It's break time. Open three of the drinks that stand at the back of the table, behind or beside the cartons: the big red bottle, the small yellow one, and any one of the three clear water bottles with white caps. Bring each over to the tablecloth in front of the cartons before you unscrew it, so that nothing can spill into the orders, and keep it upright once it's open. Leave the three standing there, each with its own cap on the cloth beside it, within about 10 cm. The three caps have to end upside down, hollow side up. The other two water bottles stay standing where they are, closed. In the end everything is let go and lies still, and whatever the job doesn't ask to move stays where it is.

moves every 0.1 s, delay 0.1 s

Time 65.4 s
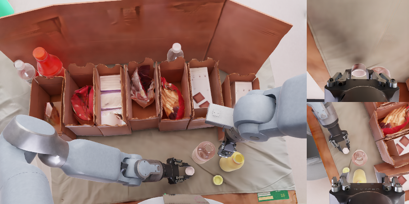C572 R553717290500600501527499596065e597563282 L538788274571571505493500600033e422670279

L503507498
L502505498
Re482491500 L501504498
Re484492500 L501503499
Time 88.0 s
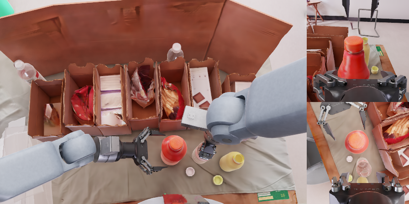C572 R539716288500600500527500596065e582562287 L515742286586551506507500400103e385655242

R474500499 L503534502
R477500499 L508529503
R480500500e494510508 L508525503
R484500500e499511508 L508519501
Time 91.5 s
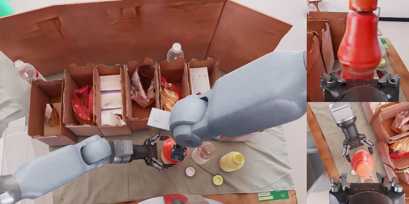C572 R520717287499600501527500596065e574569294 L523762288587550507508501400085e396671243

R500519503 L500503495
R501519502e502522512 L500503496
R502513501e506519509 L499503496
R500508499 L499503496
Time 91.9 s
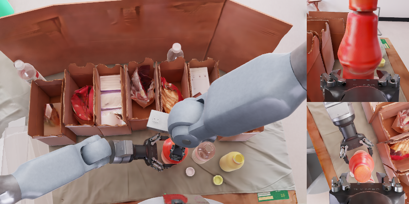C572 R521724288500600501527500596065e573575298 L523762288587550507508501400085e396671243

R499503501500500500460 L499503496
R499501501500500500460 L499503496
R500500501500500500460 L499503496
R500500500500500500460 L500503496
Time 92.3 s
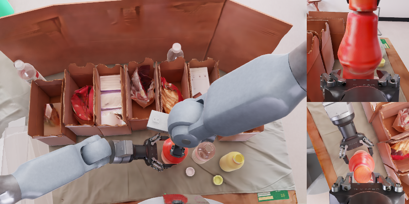C572 R521725288500600500527500596043e573577299 L523762288587550507508501400085e396671243

R500500500500500500460 L500503496
R500500500500500500460 L499503496
R500500500500495500490 L499503496
R500500500500489500490 L500503496
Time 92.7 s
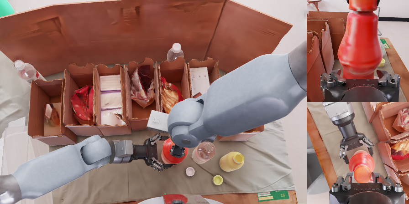C572 R521725288500600500524500597043e573577299 L523762288587550507508501400085e396671243

R500499500500485500490 L500503496
R500499500500482500490 L499503496
R500499500500482500490 L499503496
R500499500500482500490 L499503496
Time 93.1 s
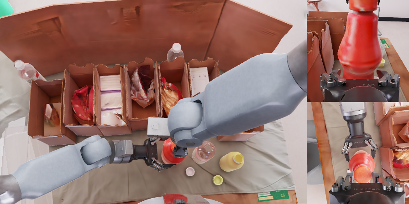C572 R520725288500600500503500600043e572576298 L523762288587550507508501400085e396671243

R500499500500482500490 L499503496
R500499500500482500490 L499503496
R500499501500482500490 L499503497
R500499501500482500490 L499503497
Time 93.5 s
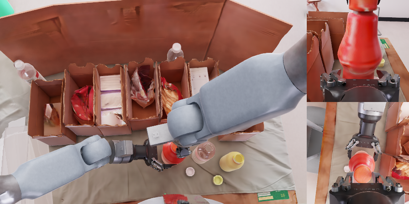C572 R521725288500600500476500597043e570574298 L523762288587550507507501400085e396671243

R500499501500482500490e501499500 L499503497
R500499501500482500490e505502501 L499503497
R500499501500482500490 L499503497
R500499501500482500490 L499503497
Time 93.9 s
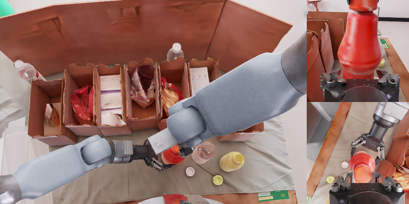C572 R521725288500600500450500587043e569574297 L523762288587549507507501400085e396671243

R500499501500482500490e507503501 L499503497
R500499501500482501490e514508504 L499503497
R499499501500483501490 L499503497
R499498501500482500490 L499503497
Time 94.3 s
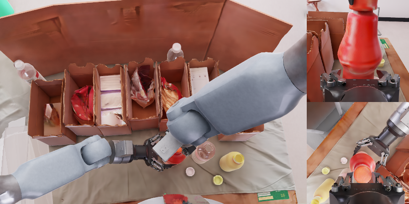C572 R521725288500600499429500570043e570574297 L523762288587549507507501400085e396671243

R499498502501482500490e509505502 L499503497
R500498502501482500490e517510505 L499503497
R499499501500483501490 L499502497
R499498501500482501490 L499502497
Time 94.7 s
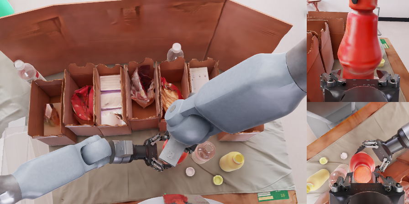C572 R521724288500600500412500548043e572575298 L523762288587550507507501400085e396671243

R500498501500482500490e510505502 L500502497
R500498502500482500490e516510504 L500502497
R499499501500483501490 L499502497
R499498501500482500490 L499503497
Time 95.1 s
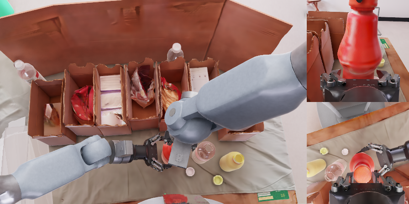C572 R520724288500600499403500523043e574577298 L523762288587550507507501400085e396671243

R500497501501481500490e513508503 L500502497
R500497502501481500490e521514505 L500502497
R499494501500491501490 L500502497
R499490501 L499502497
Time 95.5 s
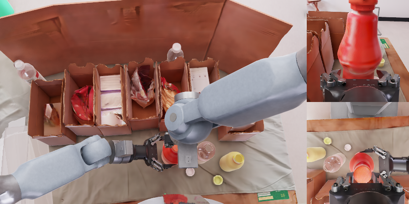C572 R520722288500600500400500496043e579579299 L523762288587550507507501400085e396671243

R499485501e522504498 L499502497
R499481501e527506498 L500502497
R498488499 L500502497
R499496497 L499502497
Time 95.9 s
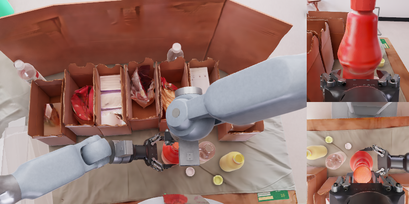C572 R520717289500600500400500497043e585580298 L523762288587550507507501400085e396671243

L499502497
L500502497
L500502497
L500502497
L499502497
L499502497
L500502497
L500502497
L499502497
L500502497
L500502497
L499502497499500500518
L499502497499500500518
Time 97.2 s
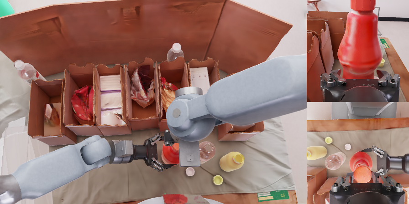C572 R520717289500600500400500496043e586580298 L523762288587550507507501400086e396671243

L500502497499500500516
L500500502500499500506
L500498504
L501498503
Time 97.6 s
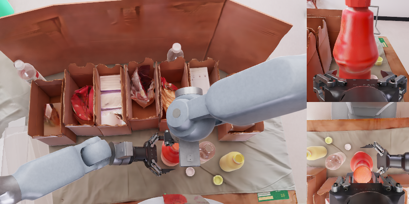C572 R520717289500600500400500496043e586580297 L522764286586550506507499400103e396671243

L501498503
R497500500499500504490 L496494503501500498500
R493499500499500509490 L491489502
R489499499499500514490 L482485501501500497500
R487499496498499517490e544518492 L480480501501500495500
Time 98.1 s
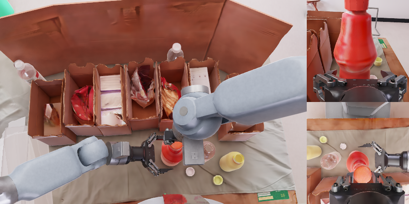C572 R517716289487599500401487496043e594582295 L519760286588547506507500400103e393668242

R487499496498499518490e546522490 L478480502501499495500
R486499495498500519490 L479479503501499496500
R487500495498500519490 L479478502501500496500
R487500495497500518490 L480477503501500495500
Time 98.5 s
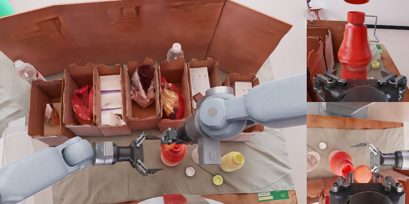C572 R510715289460592498408460495043e610589290 L510752286591542506507499400103e388661238

R487500496497500518490 L480474503501499495500
R487499498498500518490 L479471502501499495500e488483486
R489500499498500516490 L482467502502500494465e489483486
R490501499498500514490 L486466502502500494465
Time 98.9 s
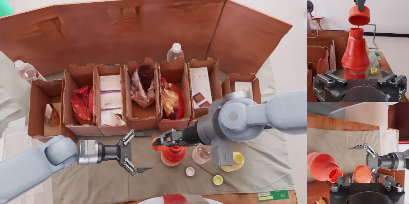C572 R505713287440580496420440495043e620597286 L503743286593535506507499400099e384655235

R493502501499501511490 L489470503501500495473
R493501500499501512490 L493468503501500496491
R491500500499500513490 L495467503501499496500
R494502500498500510490 L497467504502499496500
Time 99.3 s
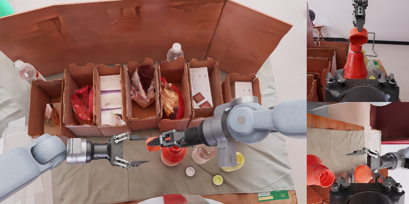C572 R500712287426567495433426495043e625604283 L498730285596529506507499400069e380648232

R497503501499500505490 L499480503
R497502501500500505490 L501483503e498496494
R496500500500500506490 L502482503e498495494
R497502501499501506490 L502483503
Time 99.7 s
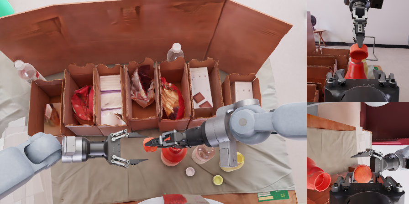C572 R498712287419558494442419496043e627609282 L498721286596526507507500400069e378643230

R497502501499500505490 L502486502
R498502501500500503490 L501488503
R498501501500500502490 L500490504
R498500501500500503490 L500491504
